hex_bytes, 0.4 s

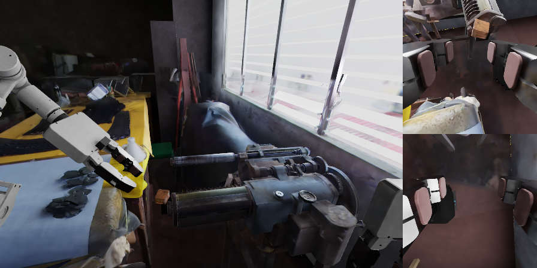R 446 522 314, 0 100 0, 100 0 -5, 101. L -229 392 545, 68 74 -1, -2 0 -100, 75. Base. Head 0 23. Camera 599, 0 38 92, 100 1 0

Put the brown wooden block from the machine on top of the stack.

7FA8087CD7FA8008080009908EE9FA6C07C893D4578008007FA800800
